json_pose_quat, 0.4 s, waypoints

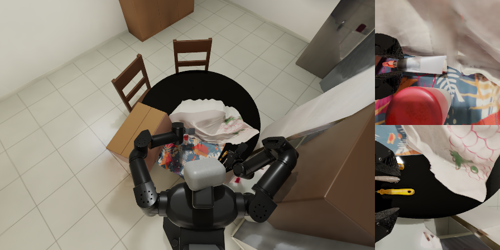R 352 -292 114, 40 -34 -85, -64 -77 0, 59. L 542 159 38, 25 8 -96, -97 -2 -25, 21. Camera -36 59 1340, 46 1 -89, 2 -100 0
{"right": {"position": [0.352, -0.292, 0.114], "rotation": [0.095, 0.904, -0.329, 0.257], "gripper": 0.059}, "left": {"position": [0.542, 0.159, 0.038], "rotation": [0.117, -0.711, 0.691, -0.064], "gripper": 0.021}}

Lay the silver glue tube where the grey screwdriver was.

{"right": {"position": [0.353, -0.292, 0.114], "rotation": [0.095, 0.904, -0.328, 0.258], "gripper": 0.060}, "left": {"position": [0.535, 0.130, 0.190], "rotation": [0.118, -0.709, 0.692, -0.069], "gripper": 0.016}}
